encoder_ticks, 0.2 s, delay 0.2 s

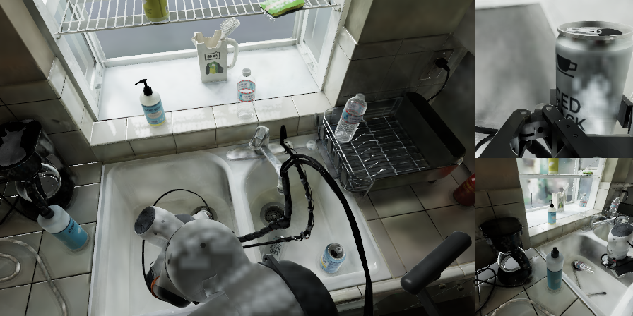R joints -5 3 25 -148 -39 136 75, 396 63 -68, 1 -42 -91, 41 83 -38, 57. Camera 61 36 885, 59 -7 -80, -13 -99 -1
1987,2081,2327,364,1606,3590,2899,57

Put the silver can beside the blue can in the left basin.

2010,2343,2259,453,1406,3649,3085,57
